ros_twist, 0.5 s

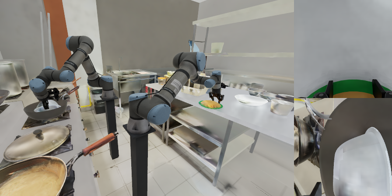R 528 -223 91, 6 -78 -62, -5 62 -78, 88. L -882 354 16, -31 -1 -95, -1 100 -1, 61. Camera 327 997 461, -49 -81 -33, -85 52 1

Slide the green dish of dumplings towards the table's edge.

right_twist: {linear: {x: -0.001, y: 0.003, z: -0.036}, angular: {x: 0.23, y: 0.02, z: 0.00}}
right_gripper: {position: 0.087}
left_twist: {linear: {x: -0.010, y: 0.000, z: 0.083}, angular: {x: 0.00, y: 0.00, z: 0.00}}
left_gripper: {position: 0.061}
